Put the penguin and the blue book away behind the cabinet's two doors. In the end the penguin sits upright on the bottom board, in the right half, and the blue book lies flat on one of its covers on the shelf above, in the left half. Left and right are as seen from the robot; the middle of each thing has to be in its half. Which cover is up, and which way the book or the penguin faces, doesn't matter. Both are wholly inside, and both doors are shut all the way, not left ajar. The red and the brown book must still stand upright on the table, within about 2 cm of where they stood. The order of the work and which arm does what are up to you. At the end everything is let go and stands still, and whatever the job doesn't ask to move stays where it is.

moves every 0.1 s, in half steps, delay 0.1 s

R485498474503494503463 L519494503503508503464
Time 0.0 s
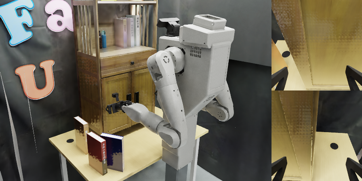C520 R552684747441535573577496564089e650674619 L455684664439536570576502565089e562674546

R474492450506486505463 L539492507506516502463
R469496437503484505477 L546492504507516504477
R472494440503484505500 L548500501505516504500
R471490442506484505500 L551498504506518502500
R474490444506486505500 L546496504506518502500
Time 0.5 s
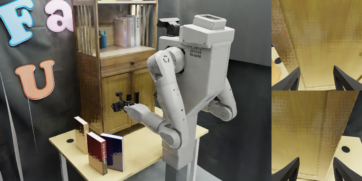C520 R545683734432530567570498572051e653672616 L463680666446529579583501556051e563672540

R472494440505486507500 L543496502506516502500
R472494440505484507500 L549496504506518502500
R472494443506484505500 L549496504506518502500
R473492446506484505500 L547496503506518502500
R471492444505484507500 L547494503507518501500
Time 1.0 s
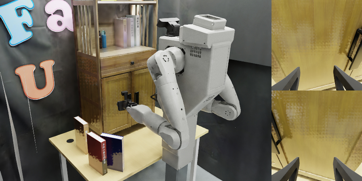C520 R535682718421521557558499581051e658669613 L475676668458521588591502542051e562669532

R474494447503486505500 L544496503507516501500
R487496468503492503500 L528502500503510500500
R489496475502494501500 L523502501503508500500
R488494474503494503500 L523500501504508498500
R488494474503492503500 L524500502504508498500
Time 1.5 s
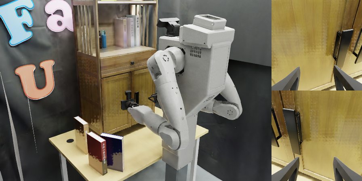C520 R530680708415517550551500586051e660667612 L482674669467516593594501534051e561666528

R490498478502494501500 L520504501501508498500
R495500488502496501500 L518504500501506498500
R495498488 L514502499501504498500
R495498488502496501500 L516502500501504498500
R495496488e512498510 L516504500501506498500
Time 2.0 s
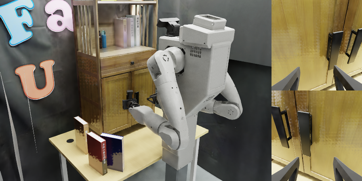C520 R527680703413515546547501588051e661667612 L485673670470514594595501530051e561666527

R496498489502496501500 L513504500503506500500
R498498493 L511504499
L508506499
L507508498
R503496503 L504510498
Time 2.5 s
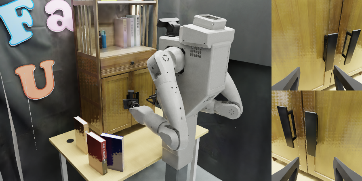C520 R526680701412514545545501589051e662667613 L487672670472512595596501528051e560665526

R503496503 L504508498
R502496501 L504508498
R502498501 L504508498
L504506498
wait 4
R475510508 L504510529
R450518516500498500500 L506518558
R441518518 L503516565
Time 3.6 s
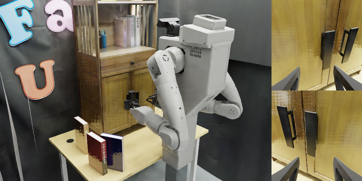C520 R523682702411514544545500589051e660669615 L490676674475514596597500526051e560667529

R438514521502496501500 L497510566
R436518520 L502516569499500502500
R441520518 L503518565
R448512519 L494510560
R452508517 L490508559
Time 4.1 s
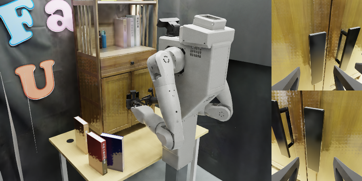C520 R509686706411514543543500590051e648676621 L491679690475513596597500525051e556674542

R455508517 L485506555
R455504517 L486504551
R471502510500498500460 L488500529500500500460
R486500504500498500460 L493500512500500500460
R497502500500500500464 L496500502500500500463
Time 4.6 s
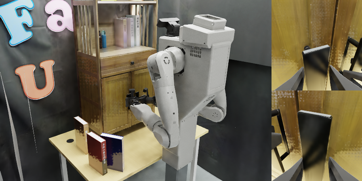C520 R501687709410513541542500591029e641679625 L489680699475513596597500525029e554678550

R500500503500502500473 L497500500500498500473
R500500503500502500473 L497500500500498500472
R500500503500502500473 L498500499499500502472
R524500484500498500490 L513500475500502500490
R548500465500494500490 L527500449500506500490
R546504463 L525504451
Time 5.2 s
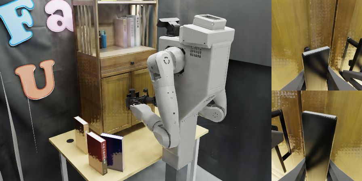C520 R504687706409514540540500592029e644677624 L491680696477512597597501523029e554677547

R551506464498494499490 L521504444498504499490
R559504464498492499490 L519504437500506500490
R571504455498490499490 L526506425498506499490
R551506470 L518506447
R551506477498494499490 L512504448498504499490
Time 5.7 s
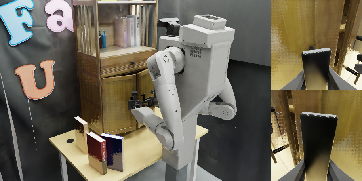C520 R516687699407514535535500594030e658672621 L496680683482512598598501518030e556670534

R561502478499492502490 L507502435500506500490
R577504473498490499490 L512506421498508499490
R555506481498494499490 L508506444
R553506487498488499490 L501506449497510500490
R563502487500480500490 L495502438500516500490
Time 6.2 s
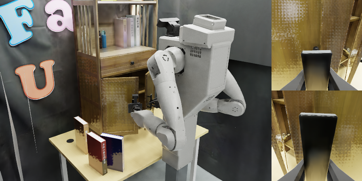C520 R529687694405514529529500596030e672664620 L498680670489513599599501511030e555662520

R581504487498474499490 L497504422498522499490
R558506494500486497490 L495506446497510500490
R555506499498486499490 L491508448497510500490
R564502504498482499490e565458550 L482502441500516500490
R581502506498478499490e578444563 L481504424500522500490
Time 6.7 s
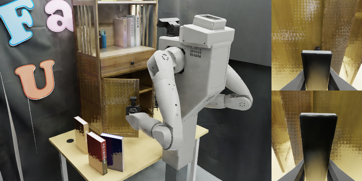C520 R545687693401513510510500599030e687656628 L497680654507512599600501493030e547654508

R556506505500486497490 L486506449497512500490
R555506509498486499490 L482506453497510500490
R561502517500482500490 L471504444500514500490
R577502520498476499490 L465504429500520500490
R552502512498486499490 L476506454497512500490e489486488
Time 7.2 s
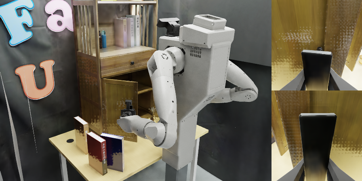C520 R559687695401514496496500600030e698647639 L493680642521512597598501479030e538647500

R550502518500486500490 L473508457497512500490e496498499
R558502528499482502490 L462504452500514500490
R567502532498478499490 L457506443500520500490
R547502521500486497490e512486520 L467508459496514502490e485502503
R536502520500488500490e502498504 L470508467497510500490e504516511
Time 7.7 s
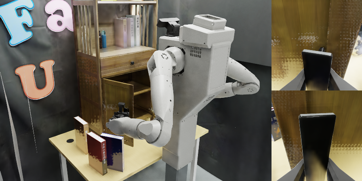C520 R573687702403515479479500598030e705639651 L485680629538514592592501462030e531644498

R533502520499490502490 L472506474500506500490
R532502521499488502490 L471506476500508500490
R527502517500488500490 L472508477499508502490e497516513
R522502514500490500490e493512496 L477508481499506502490e509524521
R519502511500494500490e487518484 L483508486
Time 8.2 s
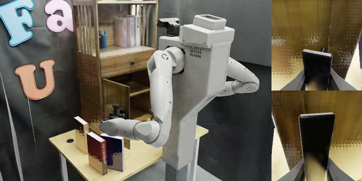C520 R579687707405514471471500596030e705639654 L480680624545513588589501455030e529646500

R516502508499496502490 L485508487499500502490
R515502507499494502490 L482508485499502502490e507518516
R518502510500492500490e491514492 L482508485499504502490e510524522
R518502510501492498490e487518487 L483508486
R512502505 L489508491
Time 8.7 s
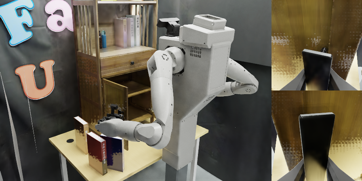C520 R582687709406514468468500595030e704641653 L477680622548513587588501452030e531651504

R507502498 L492508494
R507502498 L494508495e508510509
R507502498 L492508494e508510509
R507502498 L495508496
R507502498 L498508496
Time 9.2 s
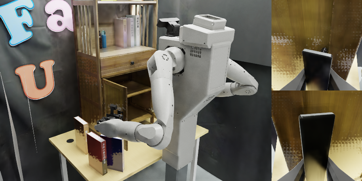C520 R582687709406514468468500595030e703643652 L476680621548512587588501452030e531652505

R505502497 L497506497
R505502497 L497506497
R505502497 L498506496
R505502497 L498506496
R504502495 L498506499
R504502495 L500506497
R504502495 L498506499
R504502495 L498506499
R504502495 L500506497
R504502495500498500519 L500506497499502502520
R504502495500498500519 L500506497499502502520
R504502495498498499518 L500506497497500500518
R496498499 L503492505
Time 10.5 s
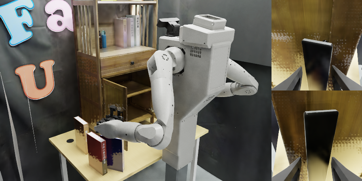C520 R584688709407513467467500594046e703643652 L475683620547515587588501453046e532652505

R494496500 L503490505
L500494503
L500496503
R528498510502502501500 L484494476501498498500
R556496521504504501500 L470492449501496498500
